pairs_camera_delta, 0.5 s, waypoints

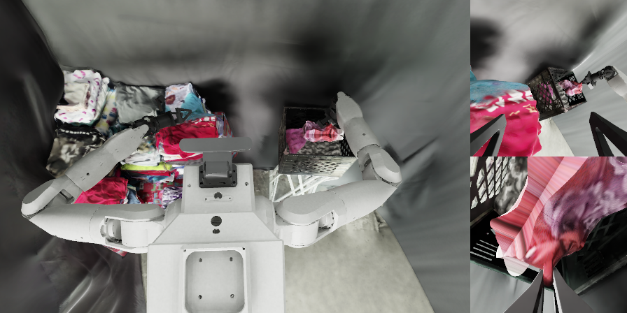R 527 -180 1433, 16 38 91, -50 -76 41, 9. L -227 -196 1209, 74 -39 54, 59 2 -80, 89. Camera 1525, 0 -47 -88

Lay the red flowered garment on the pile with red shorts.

R: position x=-55 y=-47 z=-111 rotation rx=-3.7 ry=-5.1 rz=+5.4 grip=-9 | L: position x=+199 y=-29 z=+18 rotation rx=-9.7 ry=+19.5 rz=+9.1 grip=+1
